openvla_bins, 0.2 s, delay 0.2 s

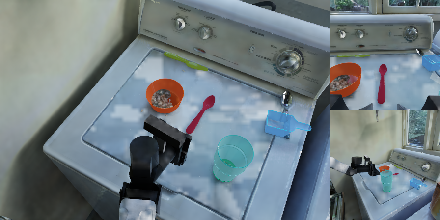R 46 71 755, 55 -58 61, 83 45 -32, 42. Camera 756, -1 -55 -84

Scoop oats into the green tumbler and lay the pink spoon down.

131 127 136 130 129 128 143
